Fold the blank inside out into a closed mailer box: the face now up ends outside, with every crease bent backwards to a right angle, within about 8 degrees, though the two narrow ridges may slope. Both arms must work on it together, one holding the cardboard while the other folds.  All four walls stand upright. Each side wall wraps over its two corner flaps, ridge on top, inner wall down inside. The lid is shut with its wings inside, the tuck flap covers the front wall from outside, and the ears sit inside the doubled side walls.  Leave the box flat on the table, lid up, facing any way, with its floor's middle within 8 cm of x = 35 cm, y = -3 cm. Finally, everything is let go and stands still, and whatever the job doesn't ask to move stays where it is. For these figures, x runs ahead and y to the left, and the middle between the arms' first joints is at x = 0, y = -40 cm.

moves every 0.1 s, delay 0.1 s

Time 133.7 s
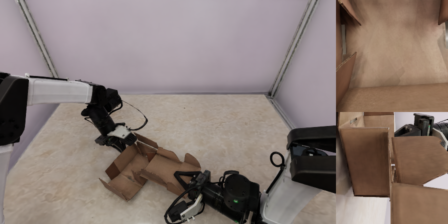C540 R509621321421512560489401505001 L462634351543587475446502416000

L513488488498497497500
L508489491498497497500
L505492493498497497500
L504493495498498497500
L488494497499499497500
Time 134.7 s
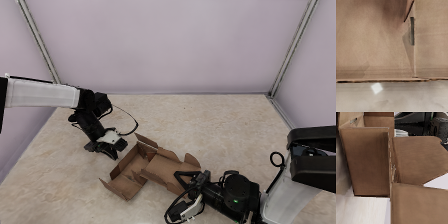C540 R509621321421512560489401505001 L453633342545586477450503413000

L497493478520502485500
L512497488514502489500
L523499496509501492500
L526501492504501494500
L525500489501499496500
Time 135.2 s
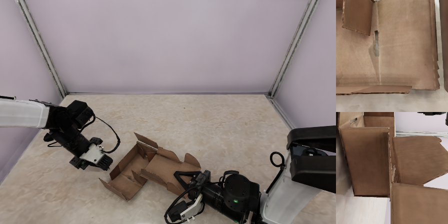C540 R509621321421512560489401505001 L452631332553584491448524418000

L524498493501498496500
L523498498500497497500
L522500500500498497500
L521502505499498498500
L523503509
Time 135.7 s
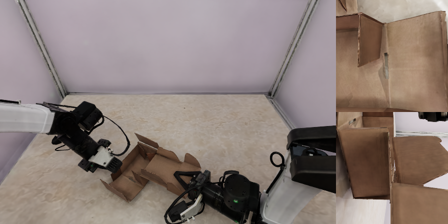C540 R509621321421512560489401505001 L460630330555583493449526418000

L518504511
L511503513
L505503508
L504503505
L501491500
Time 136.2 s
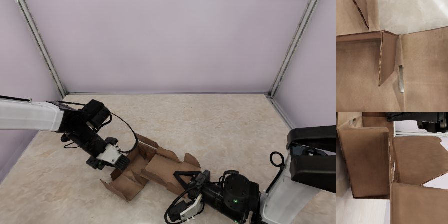C540 R509621321421512560489401505001 L464630332555583492449526418000

L498480497
L496468494
L494459491
L497459510495499503500
L500465528488499508500
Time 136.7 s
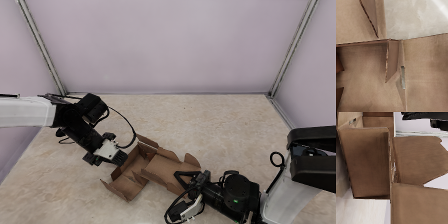C540 R509621321421512560489401505001 L464621332556583493449527418000

L502473544482498513500
L498485544477499517500
L488498519479499515500
L484504498484500512500
L481507482488500508500
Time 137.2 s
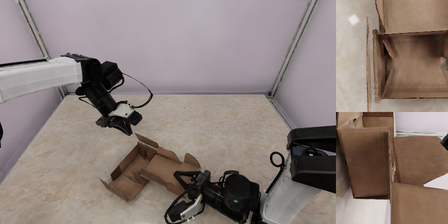C540 R509621321421512560489401505001 L469609351548586484449513415000

L486505487493500506500
L490504494496500503500
L492504497498500502500
L494504499
L495504500
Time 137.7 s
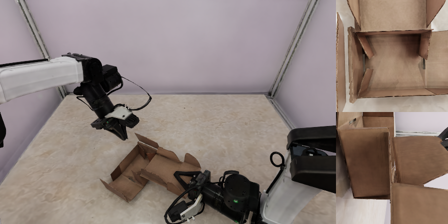C540 R509621321421512560489401505001 L466610347544587477448504415000

L497504500
L498503499
hold
hold
hold
